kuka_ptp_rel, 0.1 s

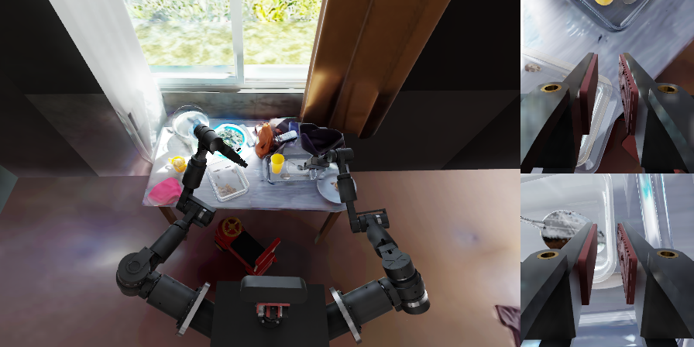R joints -46 79 105 -64 18 82 15, 739 -237 43, 41 13 -90, -5 -99 -16, 16. L joints 7 95 -97 -69 -23 118 -2, 597 121 280, 22 -39 -90, -70 -70 13, 17. Camera -144 41 1381, 53 0 -85, 2 -100 2

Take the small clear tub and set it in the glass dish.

R: PTP_REL {A1 0.58, A2 -0.74, A3 0.41, A4 -3.50, A5 0.34, A6 4.21, A7 0.70}
R: GRIP(18.2)
L: GRIP(19.0)
